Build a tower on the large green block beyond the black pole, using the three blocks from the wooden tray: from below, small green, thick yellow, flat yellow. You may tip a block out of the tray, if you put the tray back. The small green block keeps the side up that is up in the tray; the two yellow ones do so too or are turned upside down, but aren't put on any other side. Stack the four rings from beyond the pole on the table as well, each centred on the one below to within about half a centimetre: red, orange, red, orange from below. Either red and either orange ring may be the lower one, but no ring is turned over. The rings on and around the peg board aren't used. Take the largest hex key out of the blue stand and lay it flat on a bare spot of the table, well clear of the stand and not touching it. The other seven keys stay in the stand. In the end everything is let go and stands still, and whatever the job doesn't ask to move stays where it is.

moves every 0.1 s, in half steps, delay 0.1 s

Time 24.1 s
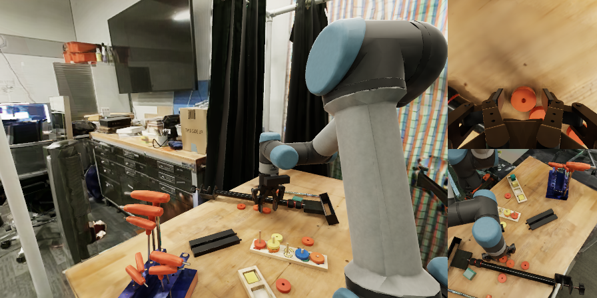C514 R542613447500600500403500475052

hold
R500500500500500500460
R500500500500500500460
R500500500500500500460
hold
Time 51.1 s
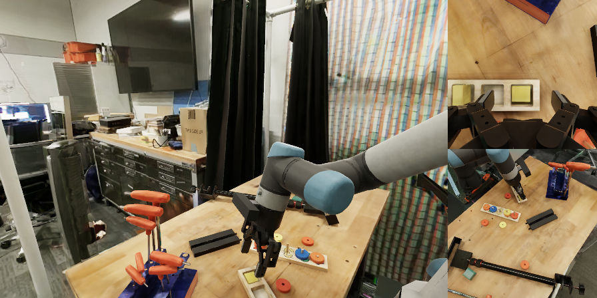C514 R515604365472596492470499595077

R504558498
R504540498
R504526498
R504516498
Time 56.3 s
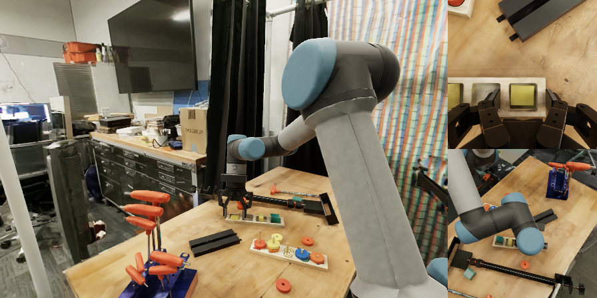C514 R509613435494596471402500519058

R500490500500500500515
R500480500500500500515
R504442498500504498512
R508406499502510498500
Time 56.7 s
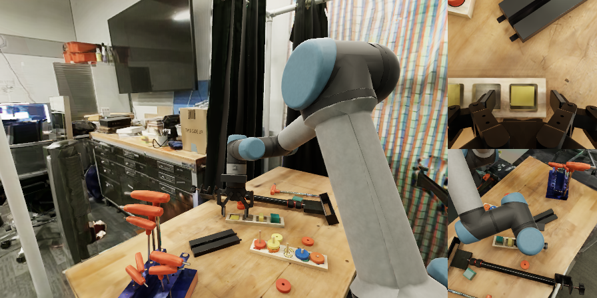C514 R509613435494595471402500519073

R526394496505534494500
R543396494507556491500
R565420490511584485500
R582446483514606481500
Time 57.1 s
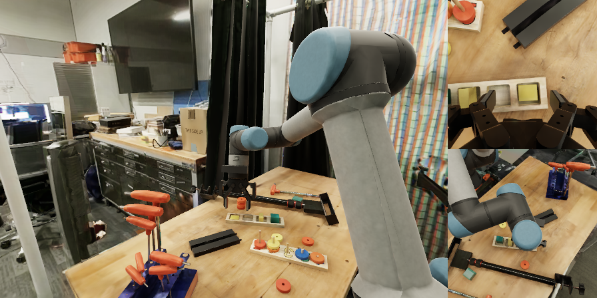C514 R512603434494596472405502530073

R596466481516622479500
R602480479516630477500
R606486478516634477500
R608490478516636477500
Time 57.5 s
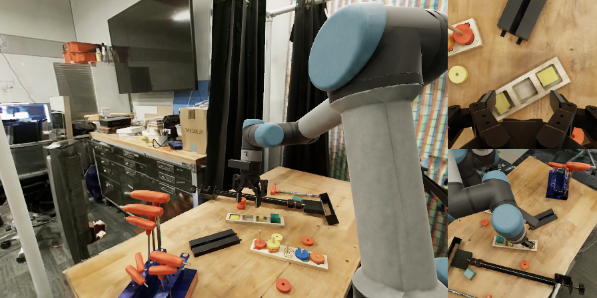C514 R522599432491598482429507570073

R608490478518634478500
R608490478518634478500
R596492481516620479500
R586492482514606483500
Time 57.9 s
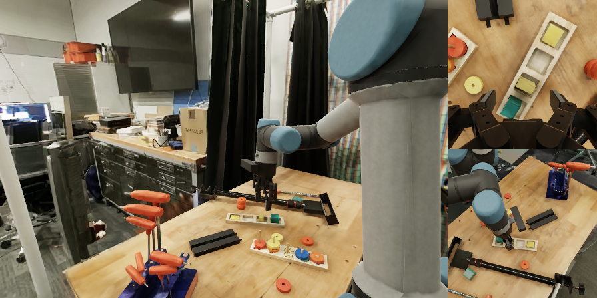C514 R535599429494600492478506597073

R566492486511582487500
R549492490509562491500
R531492493507540495500
R518492498504524496500
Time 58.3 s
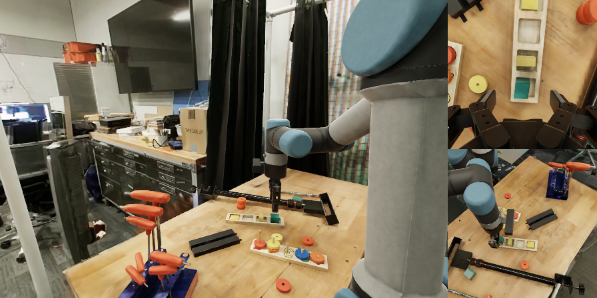C514 R544599427499600498515502599073

R508492499502512498500
R504492500502506498500
R502492500
R500492500
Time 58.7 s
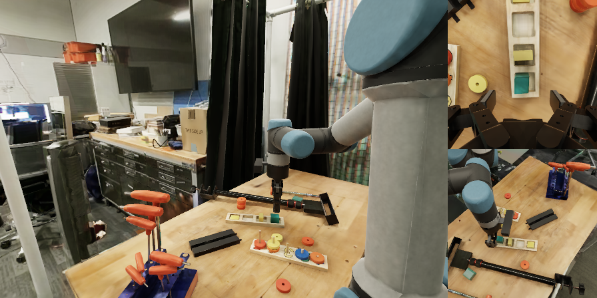C514 R546598427500600499523501597073

R500494500
R498496500
hold
hold
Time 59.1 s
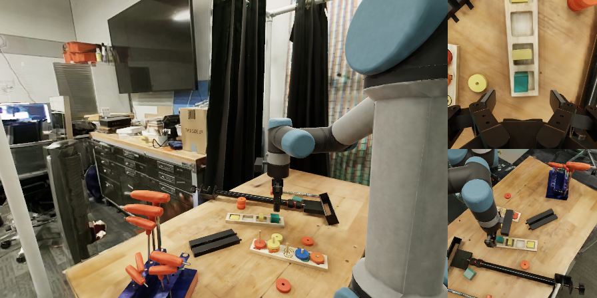C514 R546598427501600500523500597073

hold
hold
R494524497500500502467
R488546497500500502467
R488562497500500502467
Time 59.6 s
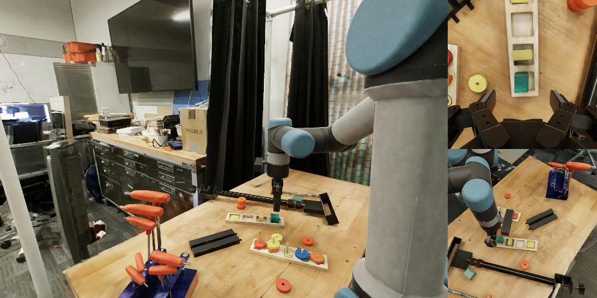C514 R546598427500600500523500597073

R488572497
R492564497500500500479
R496554498500500500493
R498538500
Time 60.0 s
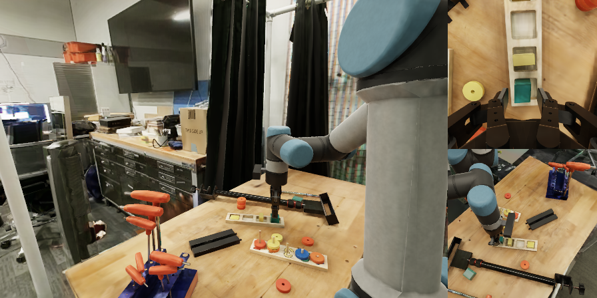C514 R545605427500600500523500597040

R500526500
R500516500
R500510500
R500508498
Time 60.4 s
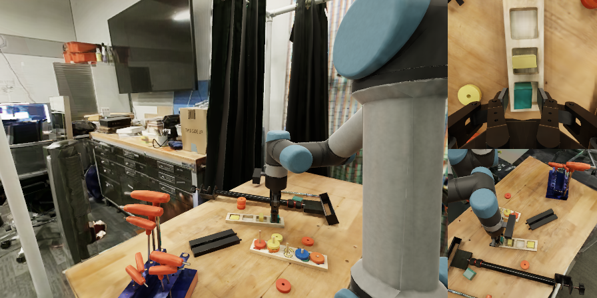C514 R544608427500600501523499597040

R500506498
R500506498
hold
hold
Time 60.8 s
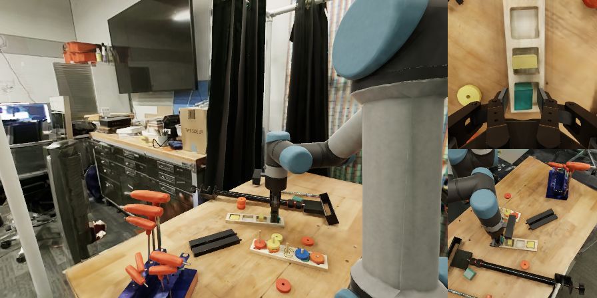C514 R544609427500600500523500597040

hold
hold
hold
R500498502500500500460
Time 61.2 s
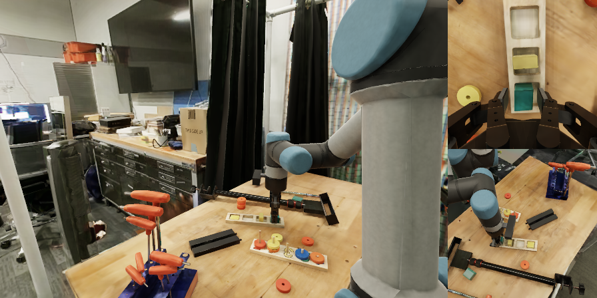C514 R544609427500600500523500597040

R500498502500500500460
R500498502500500500460
hold
R500494502500500500473
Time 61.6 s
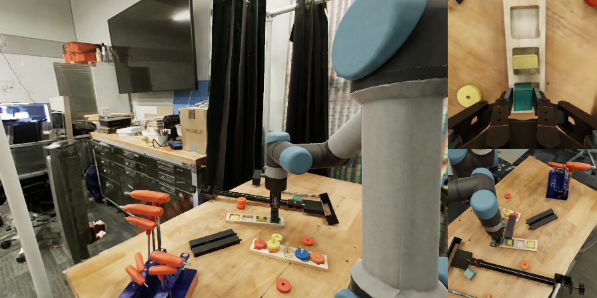C514 R544609427500600500523500597026

R500490502500500500476
R504456504500500500476
R505422507500502500476
R529394533500510500490
